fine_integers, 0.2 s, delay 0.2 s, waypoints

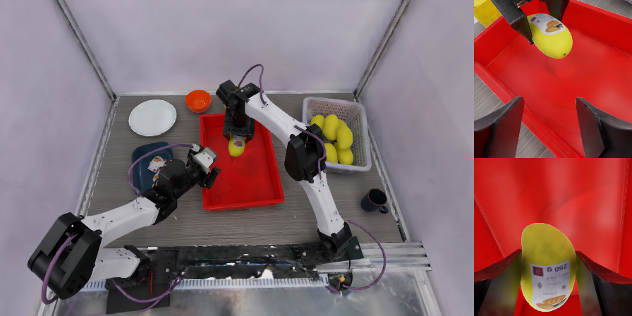R 416 -50 118, 29 -1 -96, -20 -98 -5, 53. L 293 50 158, 68 -69 -26, -73 -65 -20, 58. Camera -162 21 923, 52 -6 -85, -11 -99 0
41594,-5028,11781,-30704,3201,-4642,5313,29323,5044,15787,19674,-10809,16556,5761

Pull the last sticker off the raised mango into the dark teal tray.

39983,-4496,14743,-29592,9382,-4654,1343,32261,-246,18211,19821,-8965,19671,5808
